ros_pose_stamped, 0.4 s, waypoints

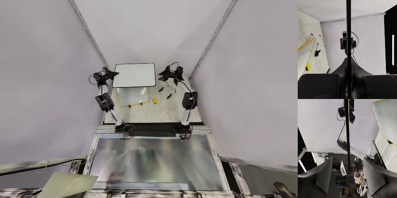R 449 -73 340, 15 99 3, 8 2 -100, 63. L 491 357 348, 63 -78 8, -11 1 99, 4. Camera -165 16 949, 50 2 -86, 1 -100 -2
right_pose: {position: {x: 0.4490, y: -0.0732, z: 0.3399}, orientation: {x: -0.695, y: 0.027, z: -0.080, w: 0.715}}
right_gripper: {position: 0.0628}
left_pose: {position: {x: 0.4910, y: 0.3575, z: 0.3477}, orientation: {x: 0.649, y: 0.199, z: 0.273, w: 0.681}}
left_gripper: {position: 0.0041}

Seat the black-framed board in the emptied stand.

right_pose: {position: {x: 0.4470, y: -0.0721, z: 0.3439}, orientation: {x: -0.694, y: 0.021, z: -0.085, w: 0.715}}
right_gripper: {position: 0.0620}
left_pose: {position: {x: 0.4910, y: 0.3575, z: 0.3478}, orientation: {x: 0.649, y: 0.199, z: 0.273, w: 0.681}}
left_gripper: {position: 0.0009}
